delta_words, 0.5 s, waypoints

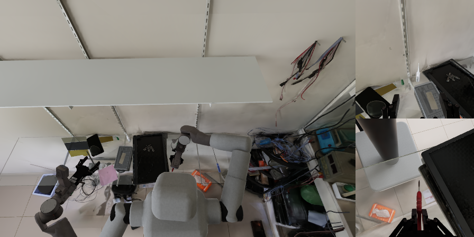R -26 1167 403, -25 90 -36, -94 -13 33, 8. L -459 930 344, 36 24 90, 93 -1 -37, 70. Camera 1182, 0 83 55, 100 0 0

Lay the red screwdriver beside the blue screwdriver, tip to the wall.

R right 1 up 16 tipaway 0 close 8
